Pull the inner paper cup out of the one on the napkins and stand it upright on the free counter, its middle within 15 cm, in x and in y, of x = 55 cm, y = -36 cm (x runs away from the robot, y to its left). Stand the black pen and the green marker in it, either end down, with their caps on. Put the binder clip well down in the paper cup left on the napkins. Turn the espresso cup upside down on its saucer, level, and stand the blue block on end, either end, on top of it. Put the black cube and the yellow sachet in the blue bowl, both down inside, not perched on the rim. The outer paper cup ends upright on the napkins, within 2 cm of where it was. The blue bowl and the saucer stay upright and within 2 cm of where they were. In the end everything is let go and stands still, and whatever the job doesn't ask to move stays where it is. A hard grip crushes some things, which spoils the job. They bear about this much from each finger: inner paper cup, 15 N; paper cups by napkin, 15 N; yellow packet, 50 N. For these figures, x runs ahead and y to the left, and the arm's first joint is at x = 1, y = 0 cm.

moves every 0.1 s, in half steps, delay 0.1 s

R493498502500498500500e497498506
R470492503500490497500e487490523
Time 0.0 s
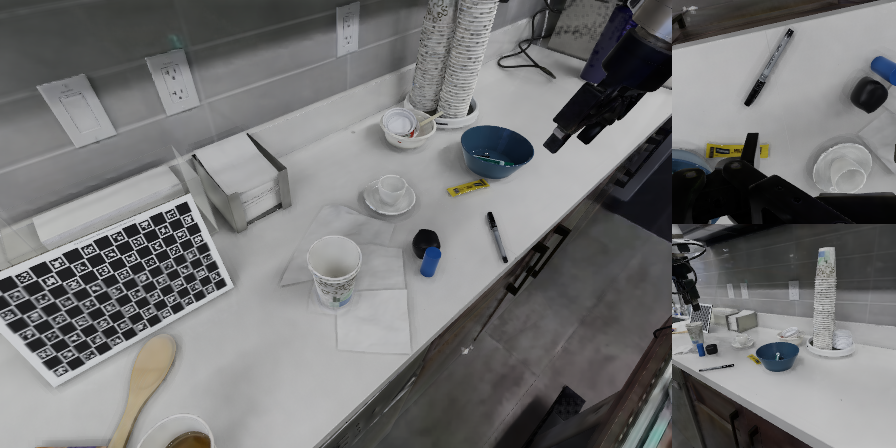C548 R592585366479598505413484452088e680501270

R437484508501480496500e469482550
R393476512501466493500e444474584
R351474514501454487500e413468613
R312480512501444484500e379470636
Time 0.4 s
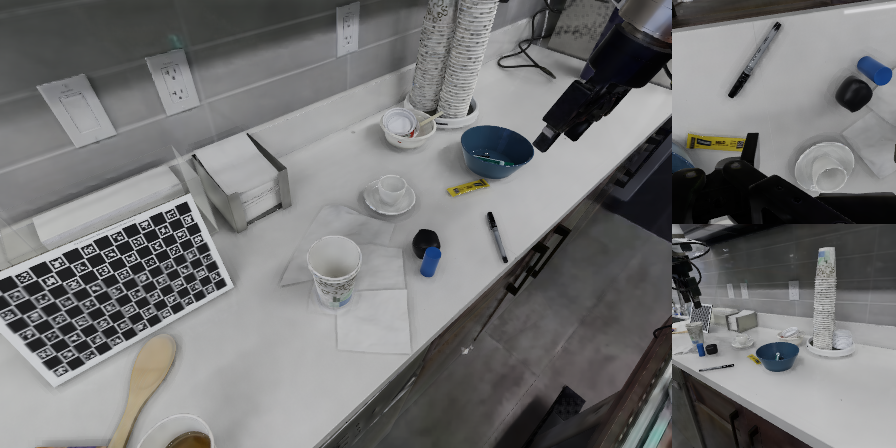C548 R581582365479598504420485442088e675499277

R281492502502438480500e345478646
R259510488502432477500e317494642
R246528469502430477500e295516630
R242544449502430477500e282538611
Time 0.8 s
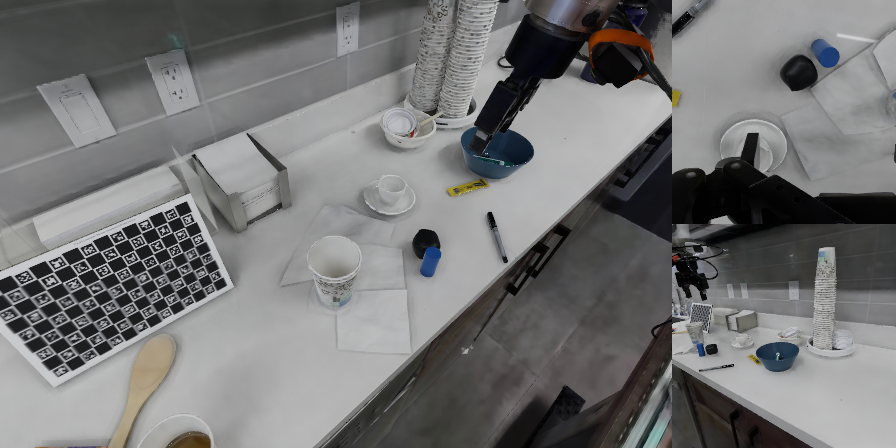C548 R554581361484599501437491423088e661497291

R250558432503430479500e283558590
R267568418505434480500e293574564
R295570414505440483500e310582539
R328566419506448484500e335584519
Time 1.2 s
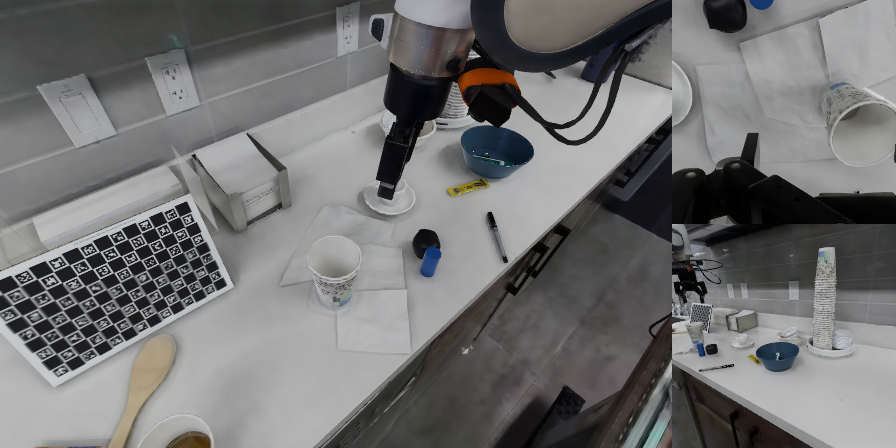C548 R519591347493600498466496406088e634502302

R369552437505458488500e369576509
R409532464505472491500e408558504
R449510492504482493500e444538503
R474494511504490496500
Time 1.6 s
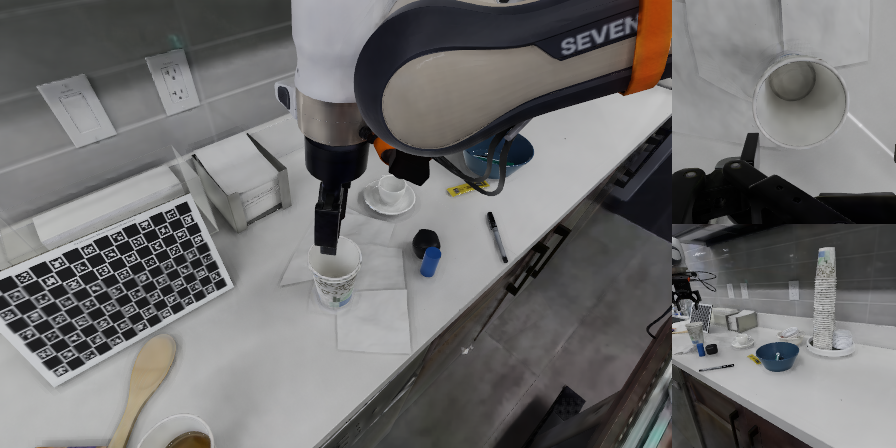C548 R500601334498600498485498401088e617511304

R488484519503494497500
R495484517
R498486511
R498490509
